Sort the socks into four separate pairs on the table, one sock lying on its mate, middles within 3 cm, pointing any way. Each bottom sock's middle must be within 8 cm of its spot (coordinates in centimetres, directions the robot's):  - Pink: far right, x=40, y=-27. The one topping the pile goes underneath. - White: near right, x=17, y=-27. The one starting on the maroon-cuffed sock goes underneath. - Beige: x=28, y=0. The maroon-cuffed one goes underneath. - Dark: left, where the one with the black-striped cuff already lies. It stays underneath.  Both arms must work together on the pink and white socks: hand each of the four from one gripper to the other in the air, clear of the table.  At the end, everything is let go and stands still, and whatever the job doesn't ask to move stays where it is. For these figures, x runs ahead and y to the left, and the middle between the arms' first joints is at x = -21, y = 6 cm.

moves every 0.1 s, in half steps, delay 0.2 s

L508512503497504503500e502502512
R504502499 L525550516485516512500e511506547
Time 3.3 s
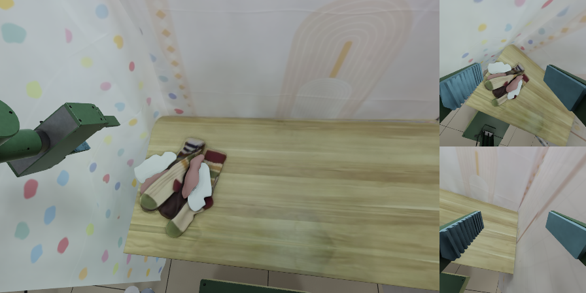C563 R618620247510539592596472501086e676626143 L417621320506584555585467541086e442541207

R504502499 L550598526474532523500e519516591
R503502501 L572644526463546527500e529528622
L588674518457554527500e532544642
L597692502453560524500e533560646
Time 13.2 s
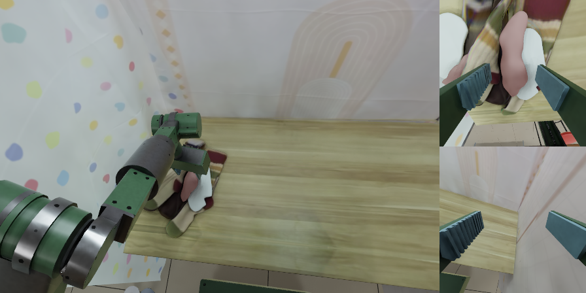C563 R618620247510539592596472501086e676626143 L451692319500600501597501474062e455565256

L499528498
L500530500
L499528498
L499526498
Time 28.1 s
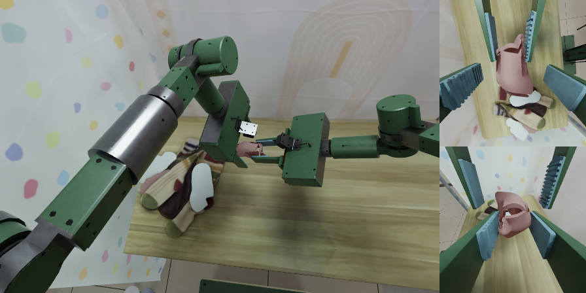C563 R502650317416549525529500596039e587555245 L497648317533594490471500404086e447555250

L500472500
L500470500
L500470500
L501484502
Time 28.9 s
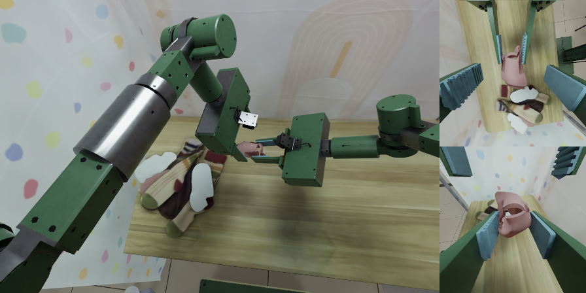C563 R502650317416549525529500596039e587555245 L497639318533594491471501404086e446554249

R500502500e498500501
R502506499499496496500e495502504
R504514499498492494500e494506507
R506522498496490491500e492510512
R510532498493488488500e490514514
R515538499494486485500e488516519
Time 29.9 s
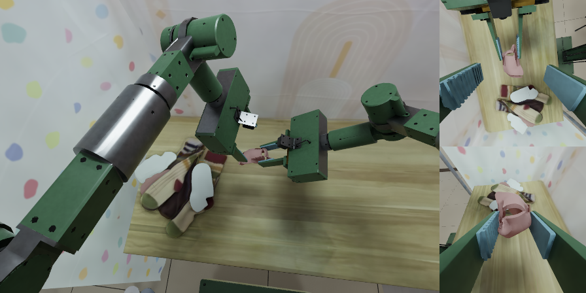C563 R508661317424565510516504599039e583560251 L497639318533594491471501404086e446554249

R559558514491488465500e482528526
R566556522492492462500e481528524
R572552526494496462500e481528522
R578546531495498459500e482528522
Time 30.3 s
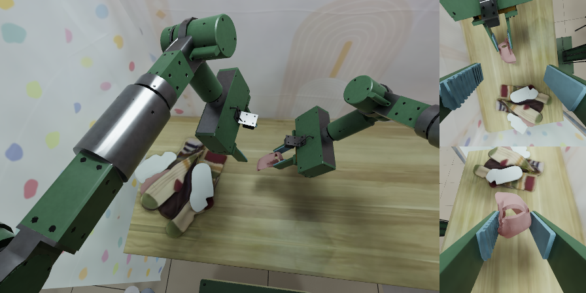C563 R520673320443582499510507599039e580565255 L497639318533594491471501404086e446554249

R578538537498500460500e482528522
R577530539499504462500e484526519
R574522538499506464500e485524516
R568516539503504467500e486522514
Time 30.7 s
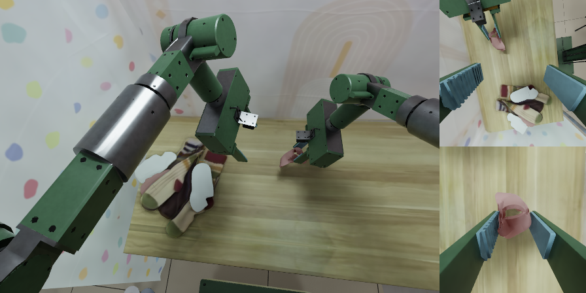C563 R537681328469595498513507599039e576570260 L497639318533594491471501404086e446554249

R558510536504504471500e487518511
R547504527504506477500e490514508
R534502521503504484500e494510507
R519500512501502491500e495508504
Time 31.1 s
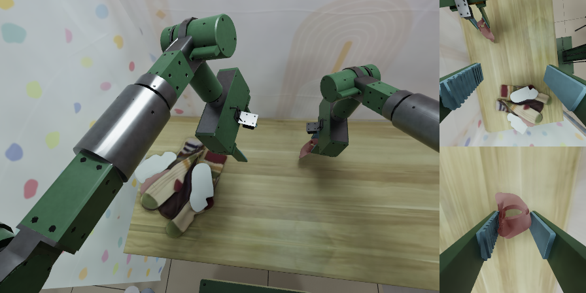C563 R549684335490599501518501598039e574574262 L497639318533594491471501404086e446554249

R506500504e498502501
hold
hold
hold
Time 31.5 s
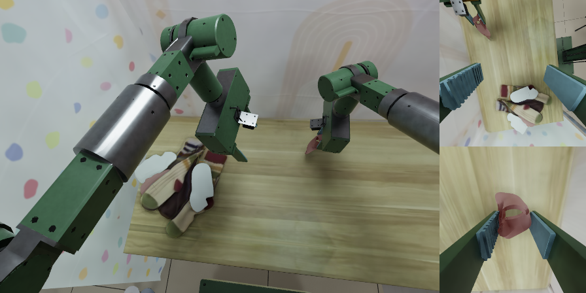C563 R552684337494600501519500598039e573575263 L497639318533594491471501404086e446554249

hold
R541520495500500494500e505500502
R632558480497500480500e517502506
R697580462495500470500e527506509
R669562462495502474500e524506508
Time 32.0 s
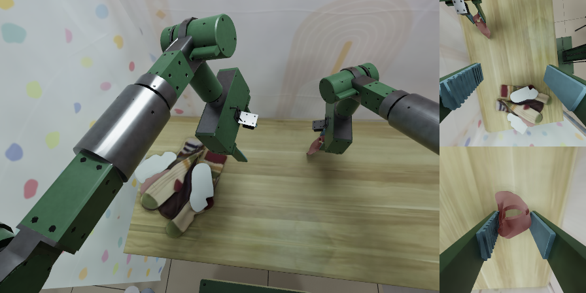C563 R563689335500600501519499598038e574575263 L497639318533594491471501404086e446554249

R576526480496500491500e510504505
R518506496
hold
hold
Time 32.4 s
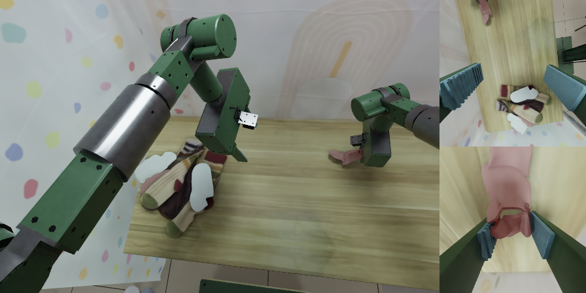C563 R585697330511599497519501598038e578576264 L497639318533594491471501404086e446554249

hold
hold
L498502501500498500500e499498498
L496508500499492503500e501500497
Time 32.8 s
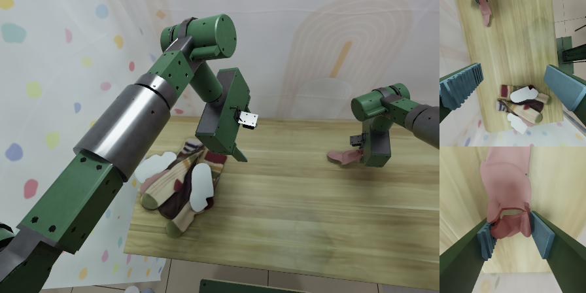C563 R585697330511599497519501598038e578576264 L497639318533594491471501404086e446554249

L492518501495484504500e502502499
L488528502493476505500e504504500
L484536504492470507500e504504500
L480542503491464510500e507504502
L477548502491458510500e507506502
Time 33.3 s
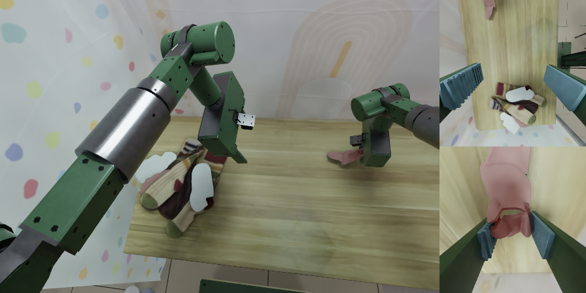C563 R585697330511599497519501598038e578576264 L495644318532595492488496401086e446554249

L472554500490454512500e509506501
L468558499490450512500e510508503
L465560498490446512500e510508503
L461560498490444514500e510508503
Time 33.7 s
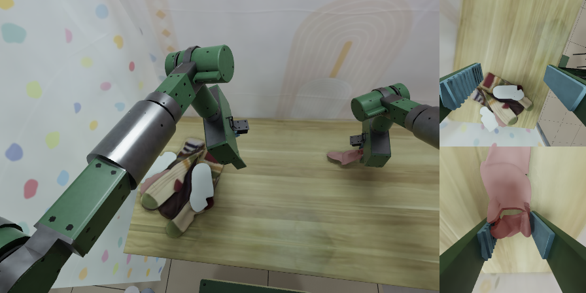C563 R585697330511599497519501598038e578576264 L490655319526596494523488403086e448555249

L458560497490442514500e510510503
L457560495492442514500e511510502
L454560492492442514500e511508502
L452556490494442513500e510508503
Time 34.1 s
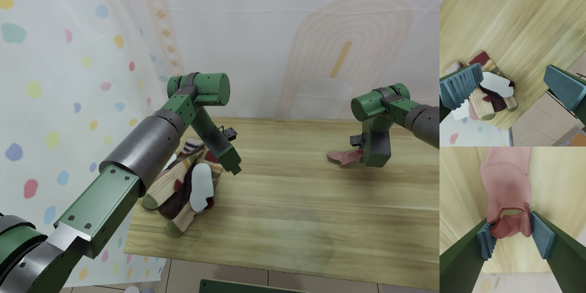C563 R585697330511599497519501598038e578576264 L481667318518598497563486424086e450557250

L451552489496444512500e509508501
L455550487496448512500e511508500
L455546487498450511500e510508503
L456542486500454511500e509506501
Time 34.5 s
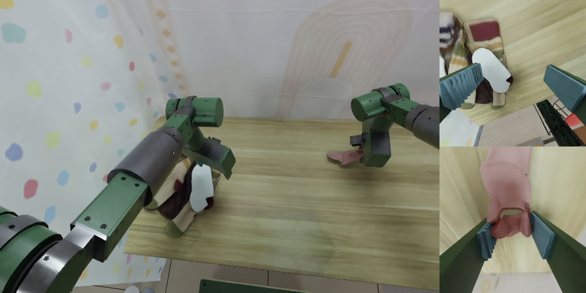C563 R585697330511599497519501598038e578576264 L471679316510599499590490458086e452558250

L459536488500458511500e509506501
L464530490499462509500e507506502
L469524490500468506500e505504502
L475520490502476506500e504504500
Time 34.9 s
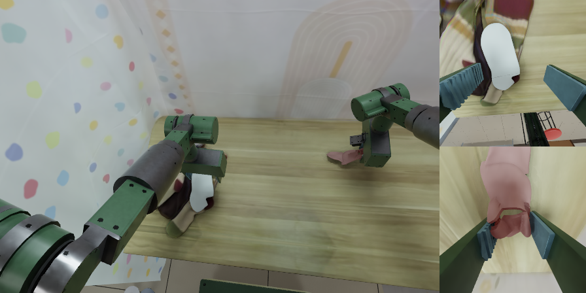C563 R585697330511599497519501598038e578576264 L463687313503600500599497489086e454560250

L482514492501482504500e504502499
L490508495501490502500e503502501
L496504500e501502502
hold
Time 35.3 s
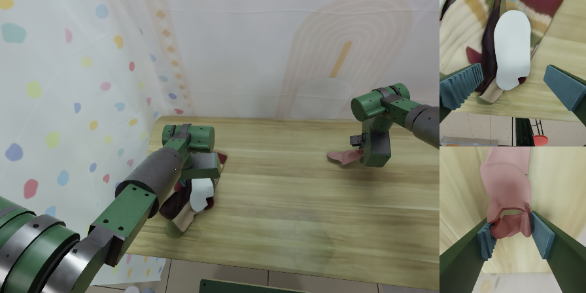C563 R585697330511599497519501598038e578576264 L459690312500600501600500502086e454560250

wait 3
R510502498 L500500500500500500495
R522504496 L500500500500500500495
R528506496
R530508495 Le513508495
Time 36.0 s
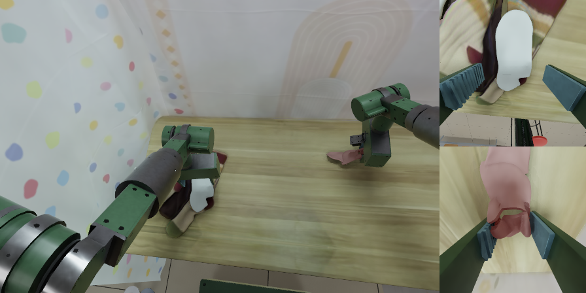C563 R586698330511599498519500598038e578576264 L458690312500600501600500503082e455561250

R518506497 Le515508494
R518504496 L501512497
R524506495 L503522497500498500500
R528508494 L504526499
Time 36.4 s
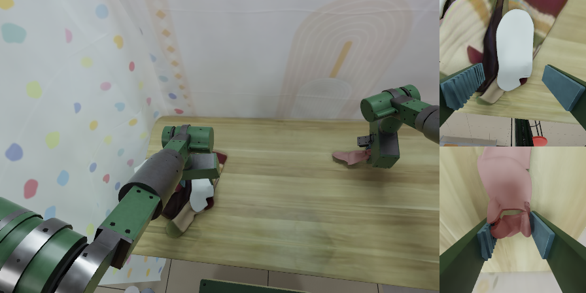C563 R591699329511599498519500598038e582576264 L458691312500600501600500503081e456562250

R528508494e530500499 L503526497500496500500
R518504496e523500500 L503518497
R518506497500502494500 L502514499
R523510498498502490500 L500516500
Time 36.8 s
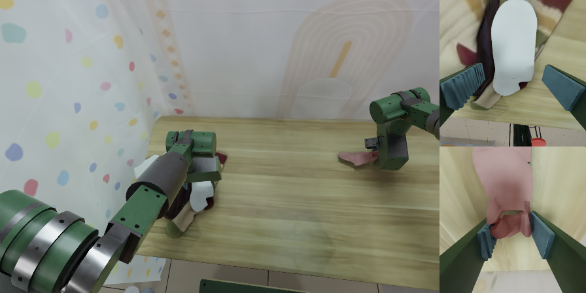C563 R597700328511599498519500598038e585576265 L459696311500600501600500505081e457564252

R526512495498500490500 L500520500
R528512494498500490500 L500520500
R526510495498500490500 L500518500
R526512495496500491500 L500518500
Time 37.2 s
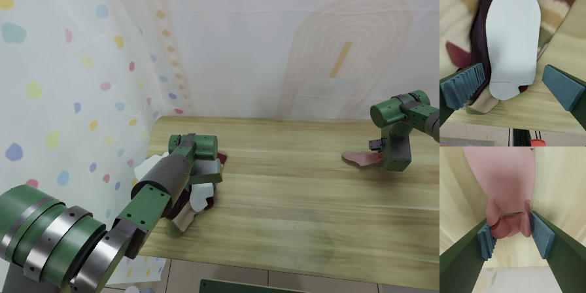C563 R602702327518598497520499598038e584577266 L459699311500600501600500505081e458566253

R526512495498500490500 L498518501
R517508494499500492500 L498512501
R506500500499500496522e509502501 L500504500500500500495
R500500500500500500522e515502501 L500502500500500500495
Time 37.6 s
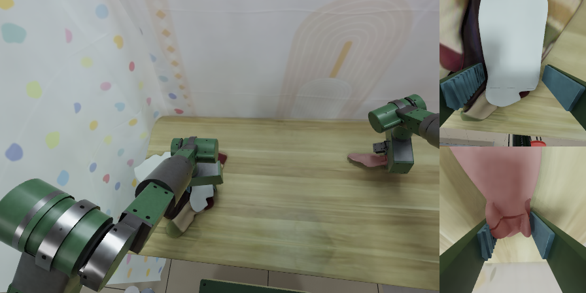C563 R606704326524597496519499598038e582579267 L459703311500600501600500505081e458567255

R499502498500500500510 L499500503500500500493
L500500500500500500493
L500500500500500500493
L500500500500500500493
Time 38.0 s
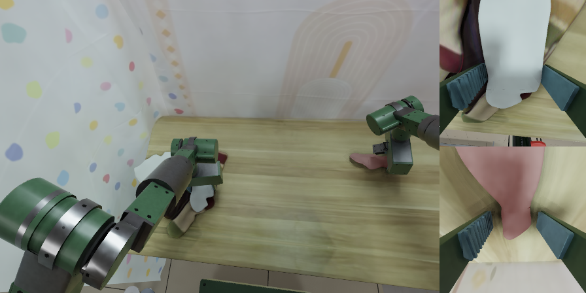C563 R606704326525597495519500598060e583579267 L459703311500600501600500505072e459568255

L500500500500500500493
L500500500500500500495
L500500500500500500495
R500488500500500504526 L500488500500500500506
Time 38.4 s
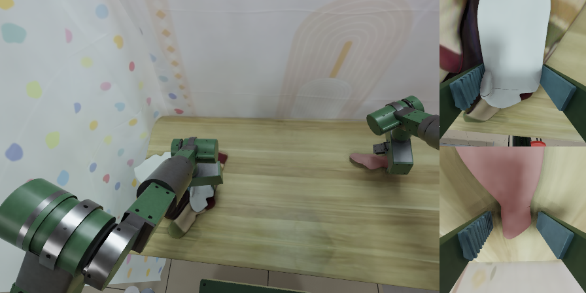C563 R606704326525597495519500598060e583579267 L459703311500600501600500505070e459567255

R500476500501500508526 L500478500
R501470502504500509512 L500474500
R501470502504500509500 L501472502
R500472500502500510500 L501472502
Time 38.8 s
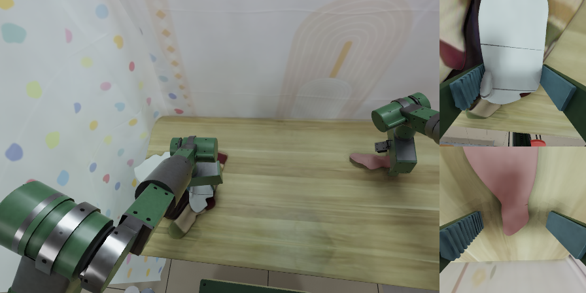C563 R606701327521598497519499598086e586577265 L459700311500600500600500505070e459566254

R500470500502500510500 L500472500
R500470500502500510500 L500472500
R498470501502500510500 L501472502
R500484500 L501484502
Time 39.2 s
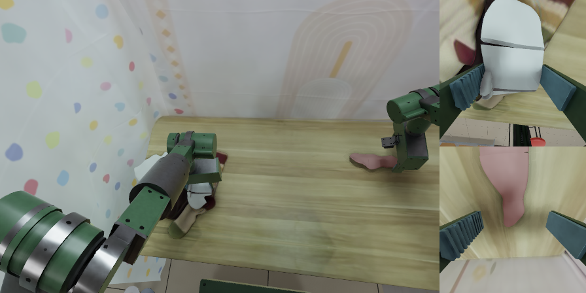C563 R606695327514599498519499598086e591573262 L459694311499600501600501505070e458564251

R501496502 L500496500
hold
hold
hold
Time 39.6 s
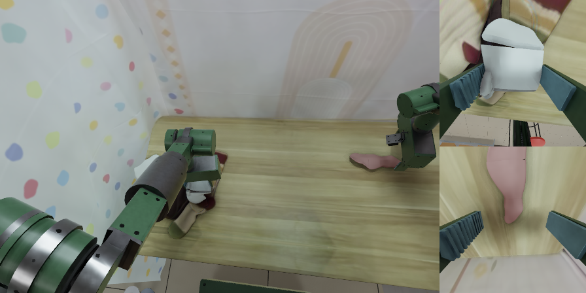C563 R606692327511599498519500598086e594571261 L459692311499600501600500505070e458563250

L501498502500502500500e498500501
L505496502499508498500e496498501
L514492503499514496500e496498501
L522486507500522496500e496496500
L527480509500530494500e493494498
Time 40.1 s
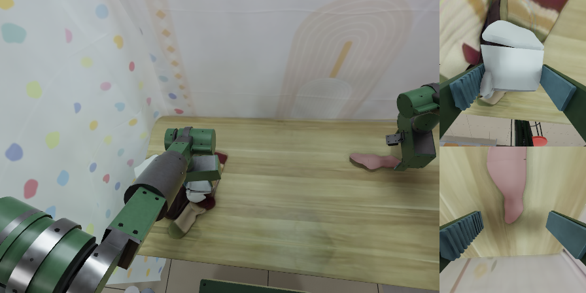C563 R606692327511599498519500598086e594571261 L460691311500600500600500500070e457562250

L531474510500534494500e493494498
L536472510501538491500e491492499
L540468510503544490500e489492500
L541462512503548490500e489490500
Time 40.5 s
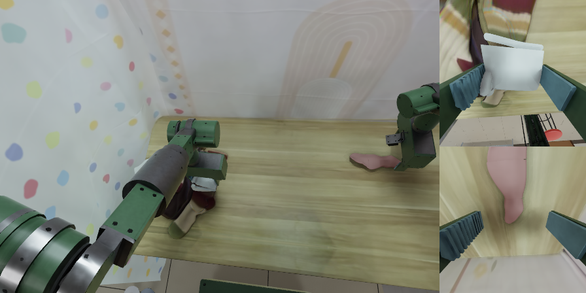C563 R606692327511599498519500598086e594571261 L466687313506600500597495474070e456561250

L543460512502552489500e489492500
L545456511504554488500e489490500
L545454511506554487500e487488499
L544450509508556486500e486488497
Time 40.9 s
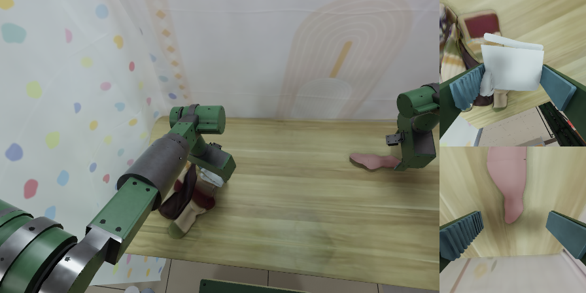C563 R606692327511599498519500598086e594571261 L476678315513599498579488440070e454559249

L543448507510556486500e488488496
L541448508510554488500e488490496
L539448507510554488500e487490499
L536448506510552488500e487490499
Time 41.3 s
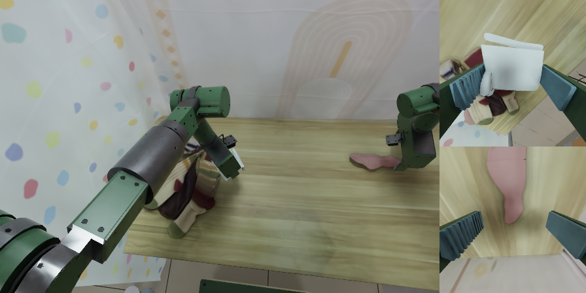C563 R606692327511599498519500598086e594571261 L485668317522598497546487412070e451557249

L534450504511548489500e489490498
L530452501511546489500e490492497
L526456501511542489500e490492497
L522460502512536491500e490492497
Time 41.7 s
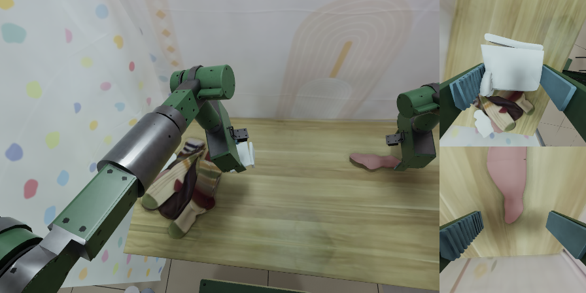C563 R606692327511599498519500598086e594571261 L492657318528596495509492401070e449555249

L520466501510530492500e492494497
L515472499506524493500e493496498
L508480499505518496500e496498500
L504488500504510499500e497498499
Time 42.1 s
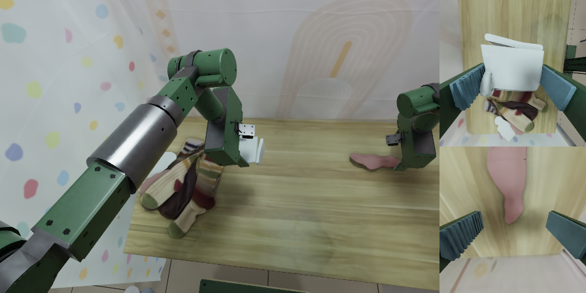C563 R606692327511599498519500598086e594571261 L496650318533594494486499401070e447554248

L503494501e498500501
hold
hold
hold
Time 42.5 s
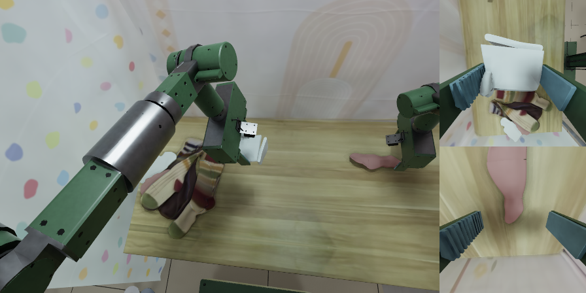C563 R606692327511599498519500598086e594571261 L497649318534594494482501402070e447554248

hold
R493500498e497498499
R472502493502500510500e500494496
R442502488501500521500e505490492
R413500486501498530500e508486488
R389494482503498537500e510484486
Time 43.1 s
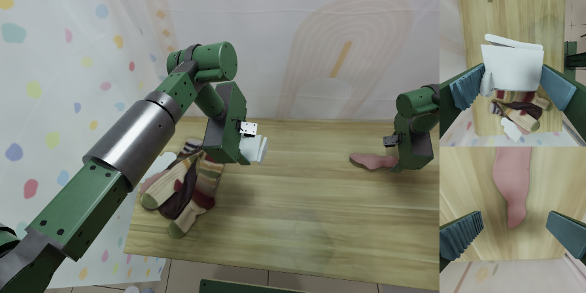C563 R600693325504600498519501598086e594570260 L497649318534594494482501402070e447554248

R371484480506500545500e512478481
R356468482508500548500e513476478
R348454482508500550500e514476475
R346438483511502551500e515474473
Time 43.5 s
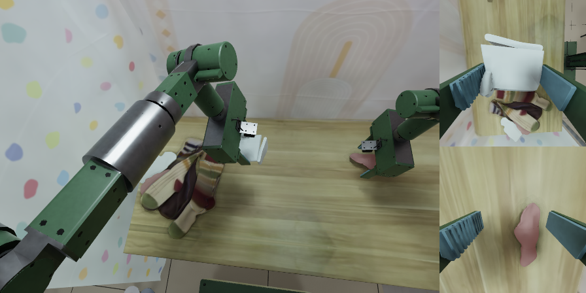C563 R573690321472596502516503599086e596566256 L497649318534594494482501402070e447554248

R353426485513506551500e515472471
R360416486512508549500e515474471
R373410486511508545500e515476471
R386408487511508541500e515478471
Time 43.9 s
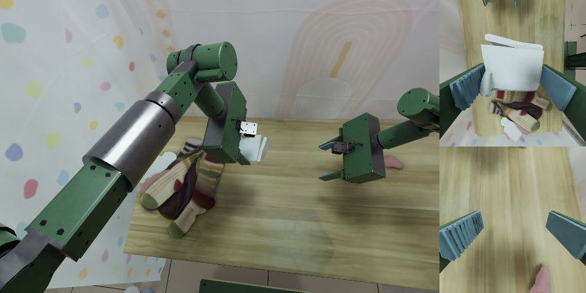C563 R541675318439579510518501598086e599561251 L497649318534594494482501402070e447554248

R404410489509510535500e513478472
R419416490507510529500e512480474
R437428492505510526500e510484477
R452442492505508519500e508488482
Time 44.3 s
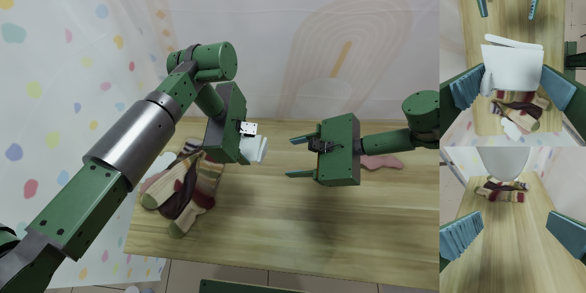C563 R520656315422559520524500597086e602557245 L497649318534594494482501402070e447554248

R467458493503506514500e505490485
R482474496501504508500e503494492
R493490498e503498497
hold
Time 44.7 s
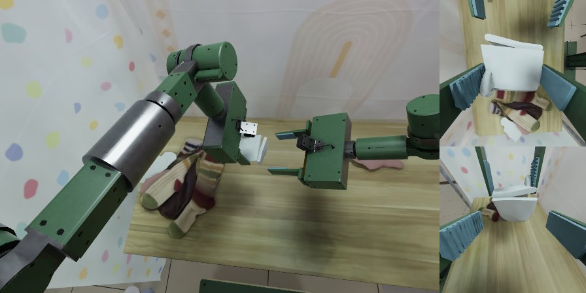C563 R512647314417549525529500596086e603555242 L497649318534594494482501402070e447554248

hold
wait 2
R483518506e503516518
R448544520e503546552
R439548521e500554558
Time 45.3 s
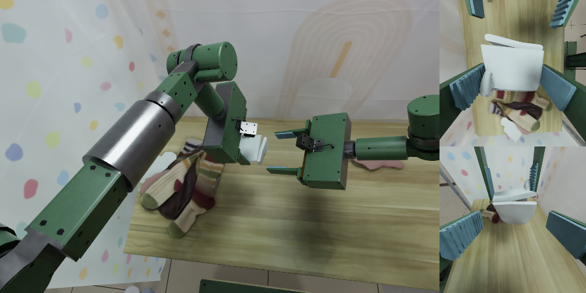C563 R511647315417549525529500596086e603556244 L497649318534594494482501402070e447554248

R467524510e501528530
R492506501
hold
hold
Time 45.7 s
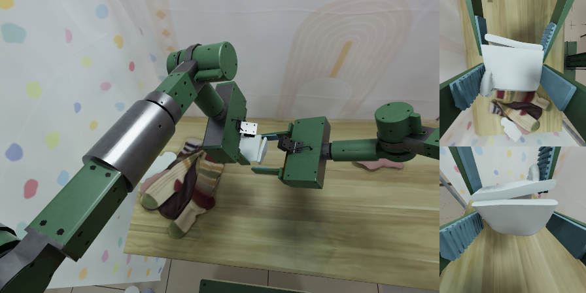C563 R503654317417549525529501596086e604562251 L497649318534594494482501402070e447554248

hold
R500500500500500500495
R500500500500500500495
R500502500500500500493
R500500500500500500493
R500500500500500500495
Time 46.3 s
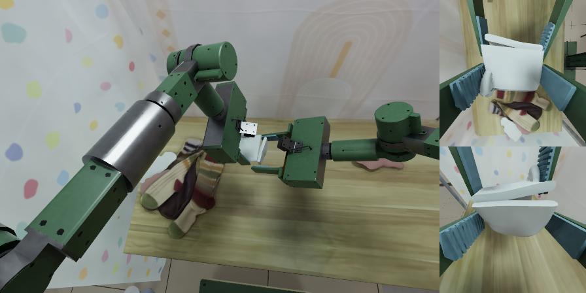C563 R503654317417549525529501596079e604562251 L497649318534594494482501402070e447554248

hold
hold
hold
hold
